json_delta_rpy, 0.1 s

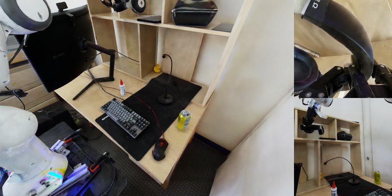R 800 296 560, 59 25 -77, -71 61 -35, 24. Camera 94 -467 628, 61 44 -65, 58 -81 -1

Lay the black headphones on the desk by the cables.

{"arm": {"position": {"x": -7.3, "y": -0.6, "z": 0.1}, "rotation": {"roll": 0.0, "pitch": 0.1, "yaw": -0.3}, "grip": 0.00}}
